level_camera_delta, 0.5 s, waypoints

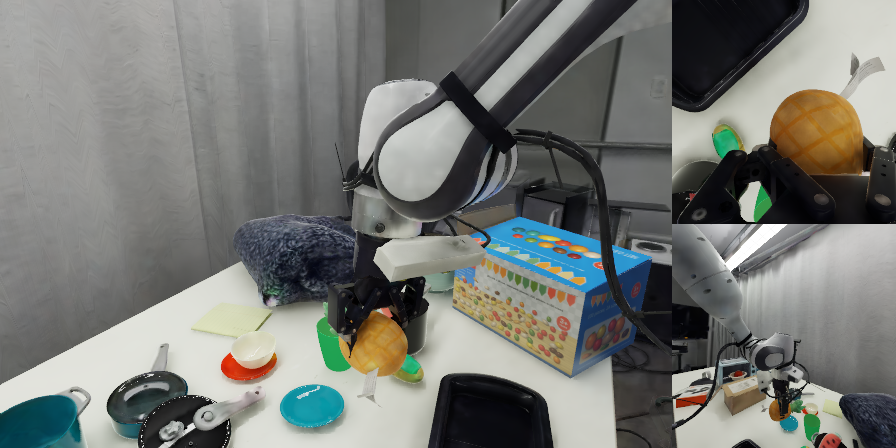R 42 342 485, -10 99 -5, -87 -11 -48, 71. Camera 479, -1 32 95, 100 2 0

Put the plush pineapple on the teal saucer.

R400556527477530498459
